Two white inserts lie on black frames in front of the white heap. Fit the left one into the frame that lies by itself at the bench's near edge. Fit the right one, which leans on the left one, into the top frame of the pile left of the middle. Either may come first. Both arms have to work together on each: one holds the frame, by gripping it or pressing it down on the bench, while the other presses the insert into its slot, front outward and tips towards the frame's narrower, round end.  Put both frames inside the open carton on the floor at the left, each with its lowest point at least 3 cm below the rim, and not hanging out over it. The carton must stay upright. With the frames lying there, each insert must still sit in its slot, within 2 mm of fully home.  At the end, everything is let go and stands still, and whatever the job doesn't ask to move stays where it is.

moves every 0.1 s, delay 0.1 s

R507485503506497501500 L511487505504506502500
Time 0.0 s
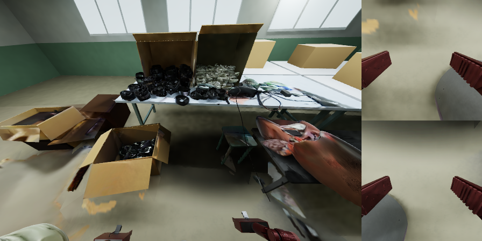C542 R598747265498597524600502500092e606634163 L401747250502596526600498500092e394627150 E500542

R511469508512493502500 L524474508507512503500
R513464504513492502500 L526472506508513502500
R511462500512491502500 L525473504509513501500
R510461498510491502500 L524473504508513501500
R511460498509491501500 L522473504508513501500
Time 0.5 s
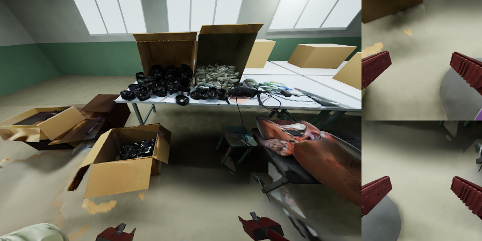C542 R603730267491590542599504513092e620625152 L411733255505592540598504479092e393622144 E500542

R511459498508490501500 L521473504509513500500
R511458497508490501500 L520474503508514499500
R512458497507490499500 L519474505508514499500
R512459499506490499500 L518474505508514499500
R512459500505489498500 L517475505508514498500
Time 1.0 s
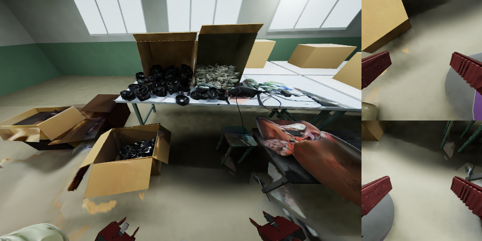C542 R609709266482584552596503529092e639609144 L420719259515585551590510457092e385616140 E500542

R511460501505488497500 L516476505508514498500
R511461503505488497500 L516476506508515499500
R510462503504488497500 L516476507508515499500
R508463504503487496500 L516476508508515499500
R507464505502486495500 L515476508508516499500
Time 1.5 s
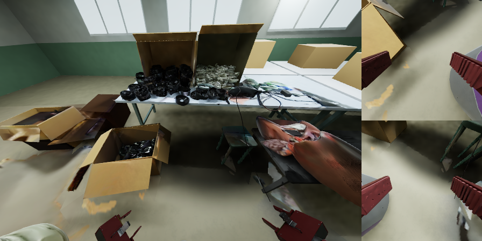C542 R615685267473579554586494551092e663585149 L429704263534574557573518434092e364611145 E500542

R506465507502485495500 L514477508508516498500
R505467508502485495500 L514478509508516499500
R503470509501485495500 L514478510508516499500
R502471509501484495500 L513477510508517499500
R501471512501484495500 L511478510509516500500
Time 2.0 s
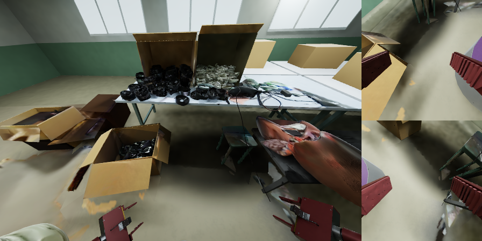C542 R617666272465580548567485573092e679562163 L437691269554564555550528418092e344606161 E500542

R498474511500484495500 L511478511509516500500
R496476512500483495500 L511479511508516500500
R496476513499483495500 L509479512509516500500
R494477514499482495500 L508479513509515500500
R493478516500482495500 L507479516509515500500
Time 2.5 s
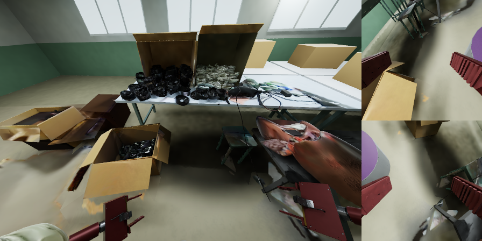C542 R615652278459584535538481590092e685547179 L443678276570554547524544413092e328597185 E500542

R491478517499482496500 L506480515508515500500
R490479516498482497500 L504480517509514501500
R488480517497483497500 L504480518509514501500
R486480518497483498500 L505480518509514501500
R485479518497482499500 L503479522509513501500
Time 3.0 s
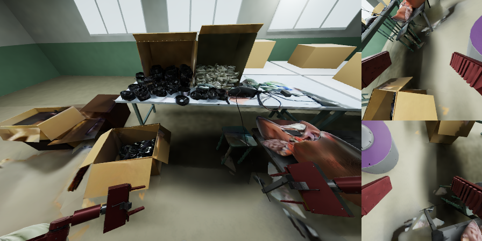C542 R610641286455587519507482598092e686531203 L446668283580548535502556417092e321587208 E500542

R484480518496483499500 L503480521508513501500
R481479519496484500500 L503479523509513501500
R480478520495484501500 L503479524509513501500
R479477520494485502500 L502479525508513502500
R477476520494486503500 L500479526507513503500
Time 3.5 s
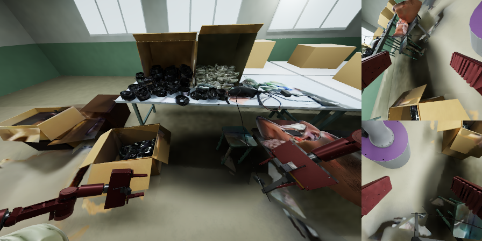C542 R599628297452588495473490596092e678522231 L448655295587545520480570431092e320577228 E500542

R477474520494487504500 L498477529508513504500e506491526
R477474521493488504500 L495476531508513505500e507490525
R488486513496493502500 L496488516504507503500
R498498503 L500497504
R502500500 L501503498
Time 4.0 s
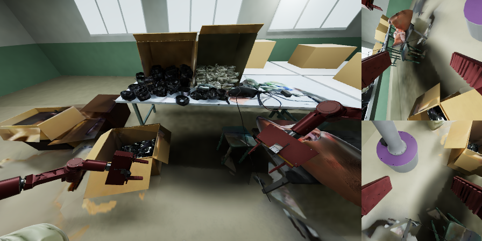C542 R588617305449583477455498589092e668520250 L447645308587548509464575445092e323572239 E500542

R502500501 L501502499
R502500501 L500502499
hold
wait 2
L502500500501502501500e501500503
L508500498505507502500e505501509
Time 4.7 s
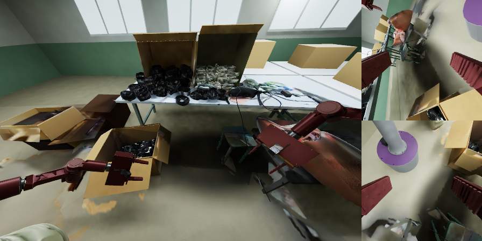C542 R589617305450583477455498589092e668520250 L447646307587549508464575445092e324572240 E500542

L514499497511513502500e509502517
L520500496515520504500e514502525
L523502495519526506500e520502533
L524503494523532506500e525500539
L522505496526537508500e531497543
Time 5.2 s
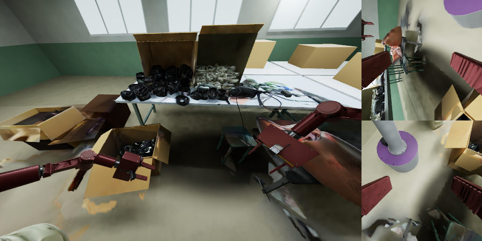C542 R589617305450583477455498589092e668520250 L456647304583555491444581483092e331573252 E500542

L519507501528540510500e537494547
L513509506529543511500e542490548
L507509514529546513500e548485547
L501505523528547516500e554480546
L496499534528548519500e558475543
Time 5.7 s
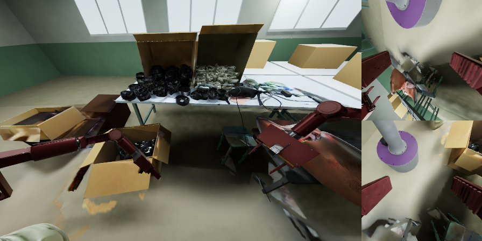C542 R589617305450583477455498589092e668520250 L462652307550581471453554570092e353568276 E500542

L492491545526546521500e561471537
L491479552523544524500e563468531
L490466556521541527500e565466525
L493452558520537528500e564465518
L497441556517533529500e563466511
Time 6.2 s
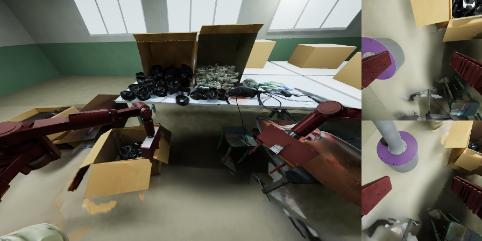C542 R589617305450583477455498589092e668520249 L456642334490599495518507598092e386552293 E500542

L500433549515528530500e561468505
L505427540514522529500e556470500
L507426532512517527500e550473496
L509430522510513524500e544476493
L511438513508510520500e537480492
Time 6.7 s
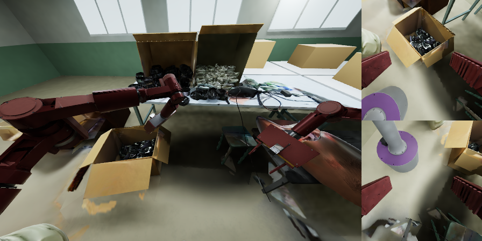C542 R589617305450583477455498589092e668520249 L457605356446578533558506582092e415537294 E500542

L510449508506507516500e529485492
L508463504505504511500e521490494
L505479501503502506500e512495496
L502492500e505498498
L500498500
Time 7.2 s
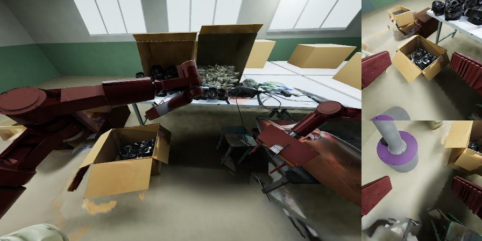C542 R589617305450583477455498589092e668520249 L460585360434561545563512577092e427530291 E500542

hold
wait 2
R499498506502499499500e498500503
R493493520504494498500e490501515
R483486537507489498500e478504531
R471481550509485498500e468508542
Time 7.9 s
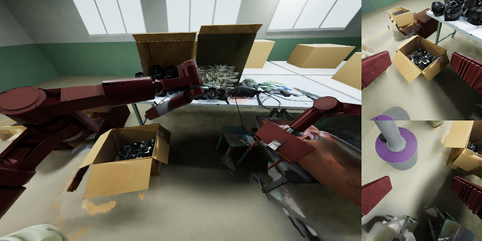C542 R587615311452585478450494586092e665521254 L460585360434561545563512577092e427530291 E500542

R459477555509483498500e457513549
R448475554508483500500e449517551
R439476547507483502500e443521549
R436480536504484504500e441524543
R439485524501487505500e444524535
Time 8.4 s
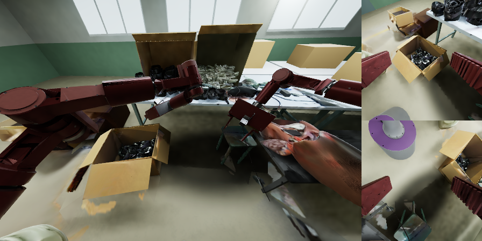C542 R566604337459589478428483567092e644528276 L460585360434561545563512577092e427530291 E500542

R445488515499490505500e449522526
R459494504498492504500e461518517
R476497501498496503500e478511509
R490499500e492504503
hold
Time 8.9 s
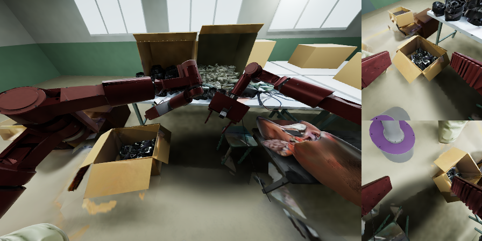C542 R541598344457585470418477553092e621538289 L460585360434561545563512577092e427530291 E500542

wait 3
B505499500
B509497500
B514496500
B517495500
B519494501
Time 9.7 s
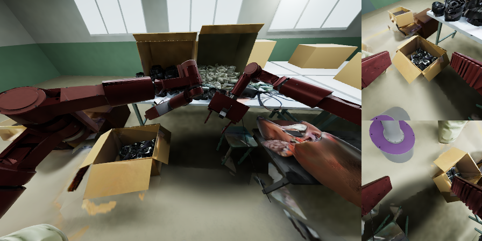C542 R541598344457585470418477553092e621538290 L460585360434561545563512577092e428530292 E500542

B519494501
B519494501
B519494501
B519494500
B519494500
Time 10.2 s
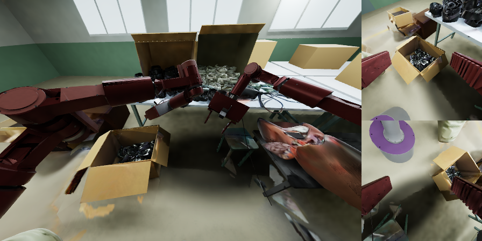C542 R546596347457585470419477554092e625536292 L465582363434561545563512576092e432528295 E500542

B519493500
B519493501
B519493501
B520494501
B520494501
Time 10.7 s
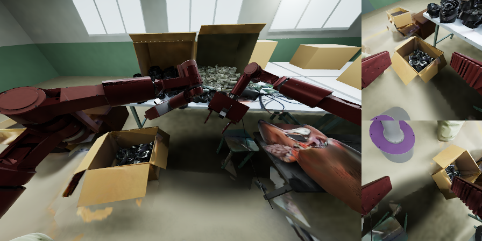C541 R544597346457585470419477554092e624536291 L463583362434561545563512576092e431528294 E500542

B520494501
B519494501
B519494501
B519494501
B519494500
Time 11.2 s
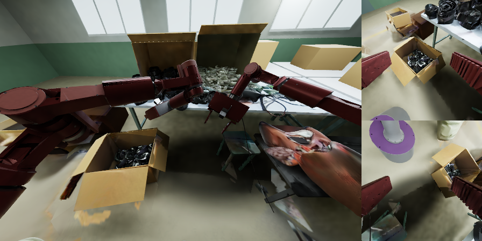C543 R544600342457585470419477554092e623540287 L463586358434561545564512576092e430532290 E500542

B519494500
B519493501
B519493501
B519493501
B519494501
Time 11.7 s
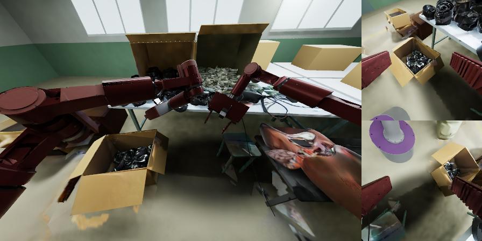C542 R539600345457585470419477553092e619540291 L459586361434561545563512577092e426532293 E500542

B519494501
B519494501
B519494501
B519494501
B519494501
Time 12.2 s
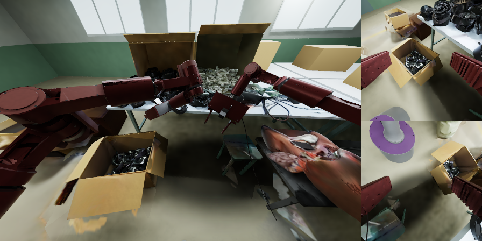C542 R540599345456585470419477554092e619539290 L459585361434561545564512576092e426531293 E500542

B519494501
B519494501
B519494501
B519493501
B519493501
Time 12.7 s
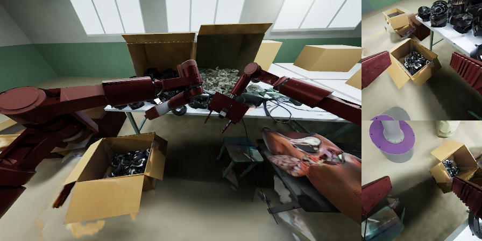C541 R539598348457585470418477553092e619538294 L458584364434561544563512577092e426530296 E500542

B519493500
B519494500
B519494501
B519494501
B519494501
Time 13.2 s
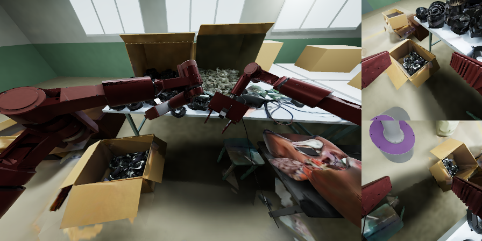C542 R538595346456585471419477554092e617534290 L458581363435561546564512576092e424526295 E500542

B520494501
B520494501
B519494501
B519493501
B519493501
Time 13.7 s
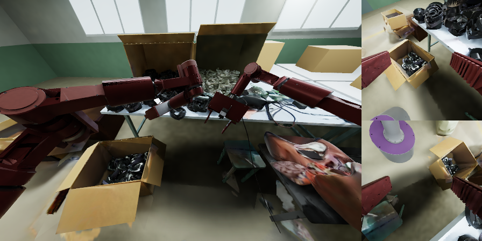C542 R542597347457585470418477553092e622537293 L461583362434561544563512577092e429529293 E500542

B519493501
B519494501
B519494501
B519494501
B519494501
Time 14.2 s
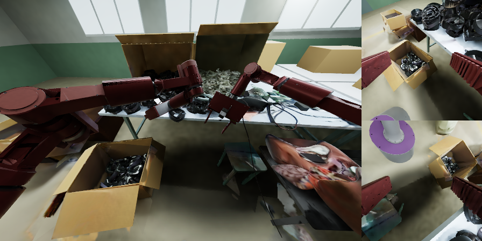C542 R541598344457585470419477554092e620538289 L460584361434561545563512576092e427530292 E500542

B519494501
B519494501
B519494501
B519494501
B519493501
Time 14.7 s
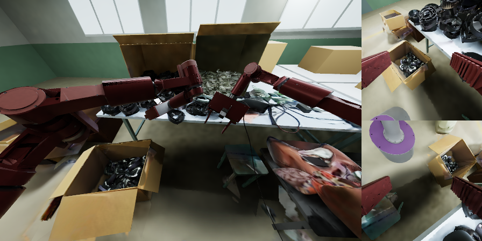C542 R541598344457585470418477553092e621538291 L460584360434561544563512577092e428530291 E500542

B519493501
B520493500
B520494501
B520494501
B519494501
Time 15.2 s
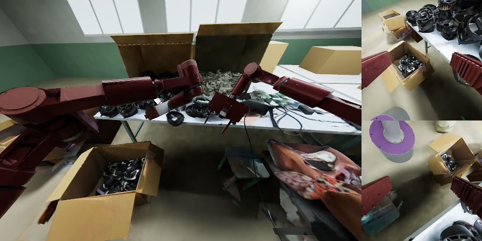C542 R542600347457585470419477553092e622540293 L461586363434561545563512577092e429532295 E500542

B519494501
B519494501
B519494501
B519494501
B519494501
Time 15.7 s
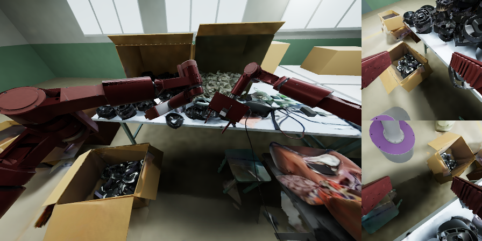C542 R540603345457585470418477553092e620543291 L459589361434561544563512577092e427535292 E500542

B519493501
B519493501
B519493501
B519494501
B519494501
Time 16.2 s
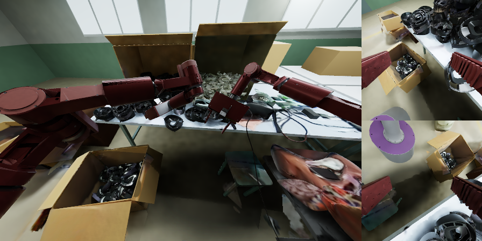C542 R542598342456585470419477554092e621537287 L461584359435561545564512576092e428529291 E500542

B519494500
B519494501
B519494501
B519494501
B519494501
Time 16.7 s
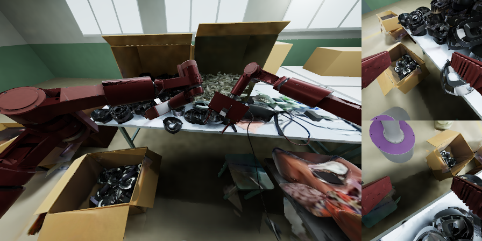C541 R542598346457585470418477553092e622538293 L461585362434561544562512577092e429530293 E500542

B519493501
B519493501
B519493501
B519494501
B519494501
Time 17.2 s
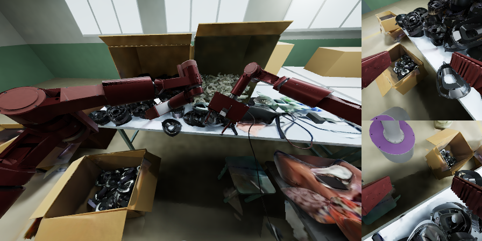C542 R539600343457585470418477553092e619540289 L459586359434561545563512577092e426532290 E500542

B519494501
B519494501
B519494501
B519494500
B519494501
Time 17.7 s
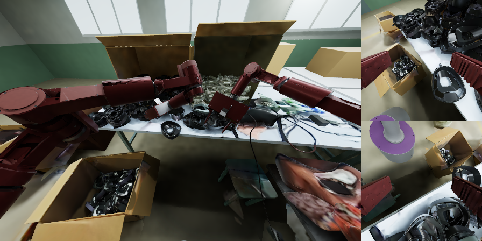C542 R542598345457585470419477554092e621538290 L461585361434561545563512576092e428530292 E500542

B519493501
B519493501
B520493501
B520494501
B520494501
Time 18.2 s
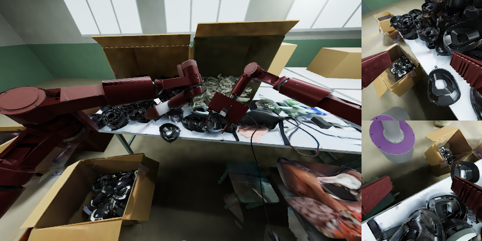C542 R542600344457585470418477553092e622539290 L461586360434561544563512577092e429531292 E500542

B519494501
B519494501
B519494501
B519494501
B519494500
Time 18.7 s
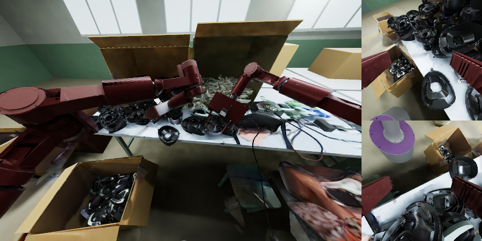C541 R542599345457585470419477554092e621538291 L461585362434561545563512576092e428530293 E500542

B519493501
B519493501
B519493501
B519494501
B519494501
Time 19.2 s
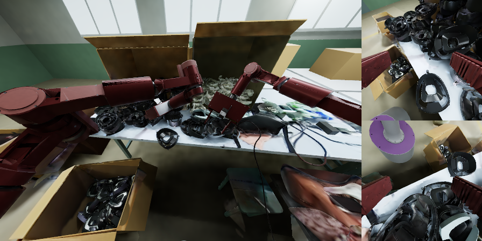C542 R537597342457585470419477554092e616537288 L456583359434561545563512576092e423529290 E500542

B519494501
B519494501
B519494501
B519494501
B519494501
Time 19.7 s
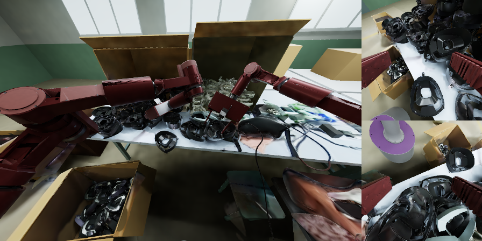C542 R540598345457585470418477553092e620538291 L459584360434561544562512577092e427530292 E500542

B519493500
B519493500
B519493501
B519494501
B519494501
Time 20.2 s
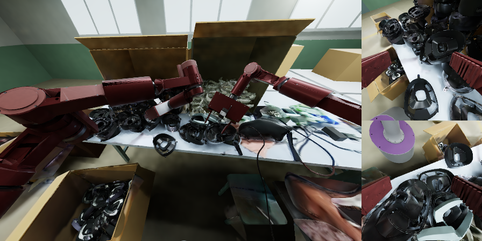C542 R543598344457585470419477553092e622538290 L462585360434561545563512577092e429530292 E500542

B519494501
B519494501
B519494501
B519494501
B519494501
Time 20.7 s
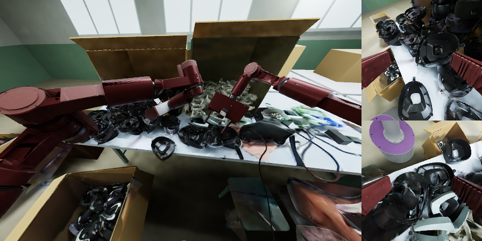C542 R540598348457585470418477553092e620538294 L459585363434561544563512577092e427530294 E500542

B519493501
B519493501
B519493501
B519494501
B520494501
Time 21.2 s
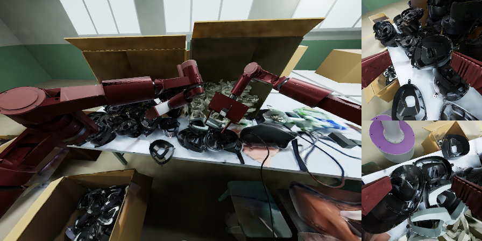C542 R539600344457585470418477553092e618539290 L458586360434561544563512577092e425531292 E500542

B520494501
B520494501
B519494501
B519494501
B519494501
